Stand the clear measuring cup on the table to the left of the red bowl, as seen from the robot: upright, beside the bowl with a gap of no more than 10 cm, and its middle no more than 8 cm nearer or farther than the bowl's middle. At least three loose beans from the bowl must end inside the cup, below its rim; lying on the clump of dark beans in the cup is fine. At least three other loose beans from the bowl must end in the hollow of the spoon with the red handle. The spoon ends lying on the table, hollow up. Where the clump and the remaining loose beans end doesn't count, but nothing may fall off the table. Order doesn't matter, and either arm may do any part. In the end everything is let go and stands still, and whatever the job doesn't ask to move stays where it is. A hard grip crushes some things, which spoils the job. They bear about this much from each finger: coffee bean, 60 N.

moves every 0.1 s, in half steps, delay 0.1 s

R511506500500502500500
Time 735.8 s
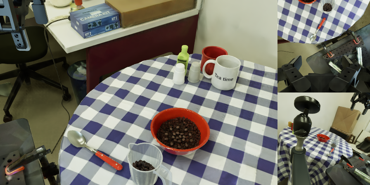C540 R452563358501600502494502400085

R542524499500510500500
R587550498500522500500
R625582493499534503500
R650612486499542503500
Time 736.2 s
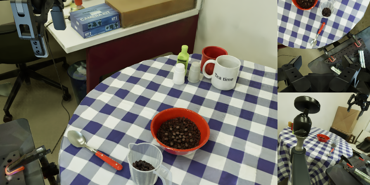C540 R462568358502600502486502401085

R661640473499548503500
R658660461499552503500
R645674449499552504500
R624680444499550504500
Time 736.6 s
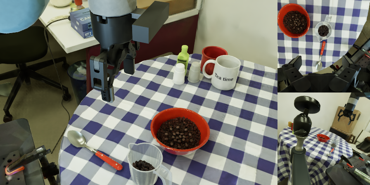C540 R492593353502600501457502410085

R598674441499546503500
R572654446499542503500
R546622456499532503500
R523580470499520503500
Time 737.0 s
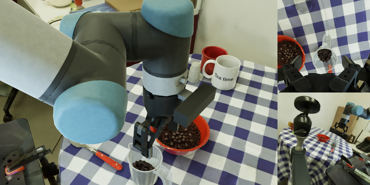C540 R510622343501600500433501426085

R503538486499508503500
R496514495
R493506498
R493506498
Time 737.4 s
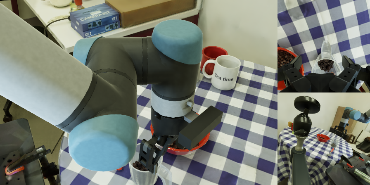C540 R513629341501600500429500430085

R493504498
R495504498
R497502499
hold
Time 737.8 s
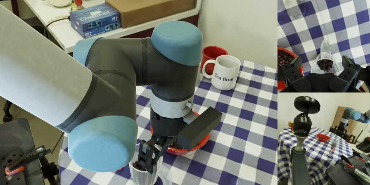C540 R512629341500600500429500430085

hold
R498512494500500500463
R498522490500500500463
R500532487500500500464
R500532487500498500480
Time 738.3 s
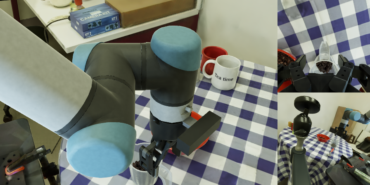C540 R512631340500600500429500430060

R499522492
R498522494
R499526498
R499532498
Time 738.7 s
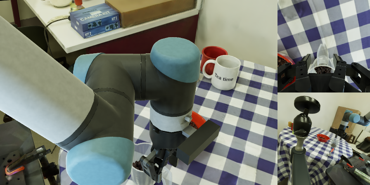C540 R512636338500600500429500429048

R499530498
R497522499
R498518501
R500510500501500502460
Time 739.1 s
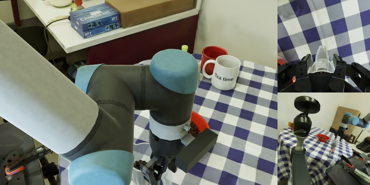C540 R512640338500600500429500429048

R500506500501500502460
R500502500500500500460
R501500502500500500469
R501500502500500500478
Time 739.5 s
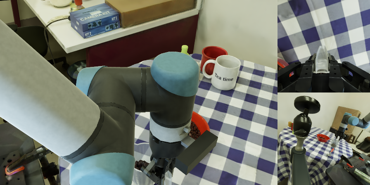C540 R512641338500600500429500429022

R500500500500500500479
R500500500500500500479
hold
hold
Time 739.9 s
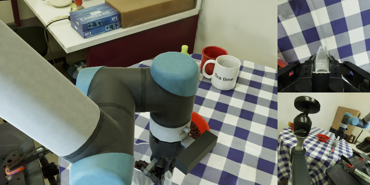C540 R512641338500600500429500429021

hold
hold
R503488501
R503476501
R502476499
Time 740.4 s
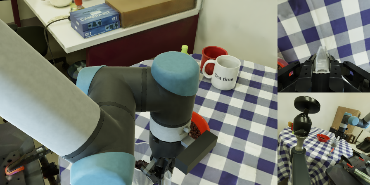C540 R512640338499600500429499429021

R502474499
R502472499
R503474501
R502474499
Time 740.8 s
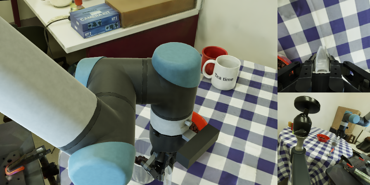C540 R511636338499600500429499429021

R502470499
R502472499
R504472501
R504470501
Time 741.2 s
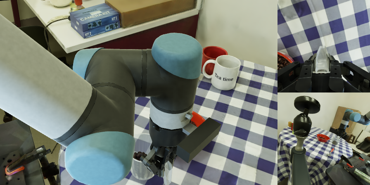C540 R511632338499600500429499429021

R504472501
R502472499
R502468499
R502472499
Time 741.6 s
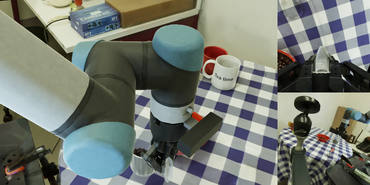C540 R511628338499600500429499429021

R504472501
R504470501
R504472499
R502484499
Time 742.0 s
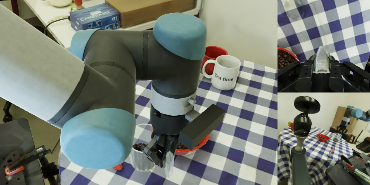C540 R511624338499600500429499429021

R502494499
R502494499
R502494499
R502496499
hold
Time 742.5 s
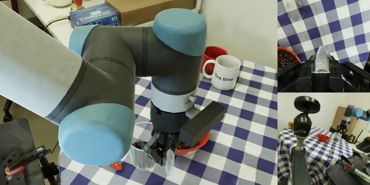C540 R512623338499600500429499429021

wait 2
R508498516500492500490
R528496564500474500490
R548494632500450500490
R557496696500428500490
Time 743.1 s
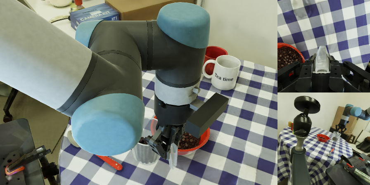C540 R515622345500600500436500423021

R546500743500416500490
R523508766500412500490
R495512760500418500490
R476514720499432503490
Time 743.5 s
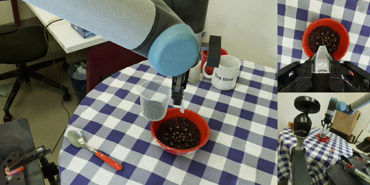C540 R522621388501600500483500402021

R474514646499456503490
R485512565499480503490
R495510515
R498506501
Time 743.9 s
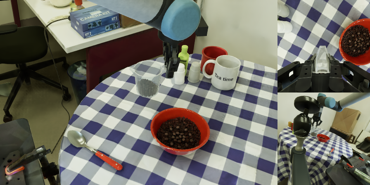C540 R519622412500600500508500400021

R498506501
R498506501
R498506501
R498504501
hold
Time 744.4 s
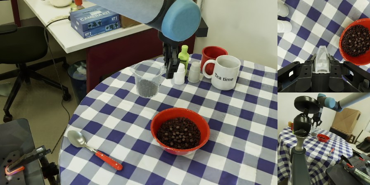C540 R519622412500600500509500400021

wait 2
R498512501
R498524501
R500534500
R499536498
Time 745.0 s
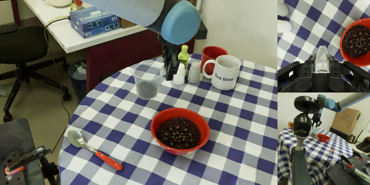C540 R519625412500600500509500400021

R497524499
R497524499
R497526499
R499534498
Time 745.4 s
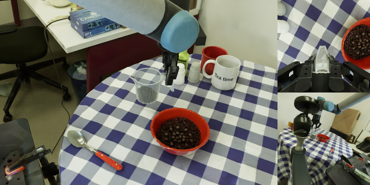C540 R519630413500600500509500400021

R497534499
R497536499
R497536497
R499534496
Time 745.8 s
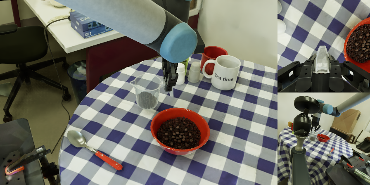C540 R519635413500600500509500400021

R499530496
R499524498
R499518496
R499512496
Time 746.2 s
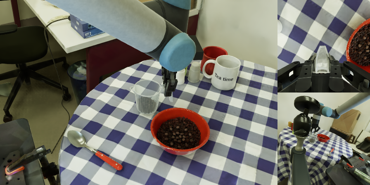C540 R519640413500600500509500400021

R497506497
R499504498500500500519
R499502498500500500519
R499500498500500500519
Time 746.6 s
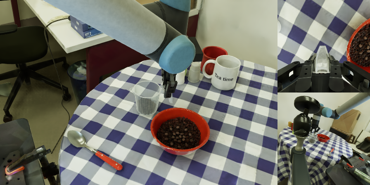C540 R519641413500600500509500400025

R499498498500500500512
R499488498
R499476498
R500468500
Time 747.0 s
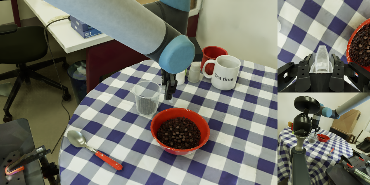C540 R519640412500600500509500400040

R502466499
R503464501
R503462501
R505460502
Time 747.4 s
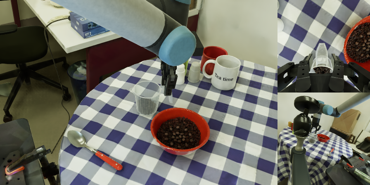C540 R518636412499600500509500400040

R505460502
R505460502
R504462501
R505472502
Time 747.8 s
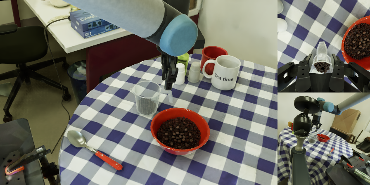C540 R518630412499600500509500400040

R505482502
R505490502
R503492501
R503492501
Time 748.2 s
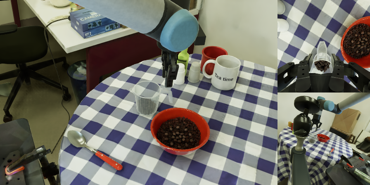C540 R519628412499600500509500400040

R503494501
R503496501
hold
hold
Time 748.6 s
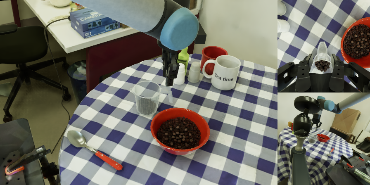C540 R519627412500600500509500400040

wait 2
R514518457500512500500
R538556360500540500500
R548588276500564500500
R534580290500560500500
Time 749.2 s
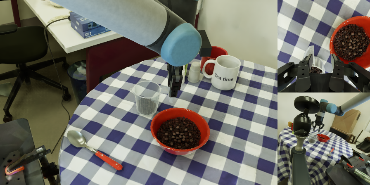C540 R523633398500600500494500400040

R512542387500532500500
R501512468500510500500
hold
hold
